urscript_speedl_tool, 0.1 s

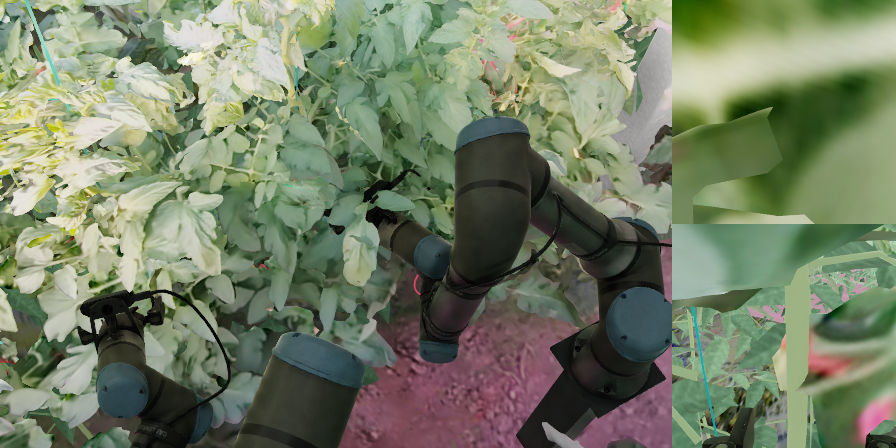R -7 1499 905, -64 32 70, 73 -2 68, 55. L -391 1400 614, -23 59 78, 96 0 28, 87. Camera 2193, 0 88 48, 100 0 0

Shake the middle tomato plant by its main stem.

speedl(in_tool([-0.025, 0.008, -0.208, -0.05, -0.23, 0.02]), a=5) # right
rq_move(0) # right
speedl(in_tool([0.000, 0.000, 0.000, 0.00, 0.00, 0.00]), a=5) # left
rq_move(1) # left
